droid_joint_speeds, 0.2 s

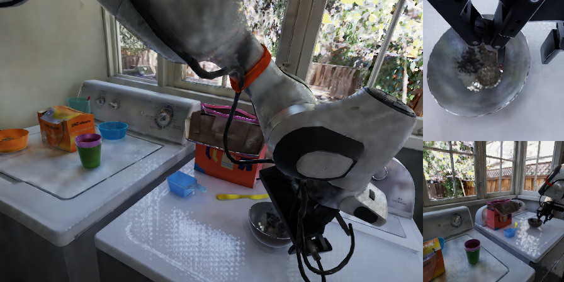R joints -18 36 -10 -93 27 128 -11, 643 -269 52, 14 22 -97, -52 -81 -26, 43. Camera 231 -368 424, 70 59 -39, 67 -73 10

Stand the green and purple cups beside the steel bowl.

[0.01, -0.01, 0.00, -0.02, 0.00, 0.03, 0.00, 0.50]
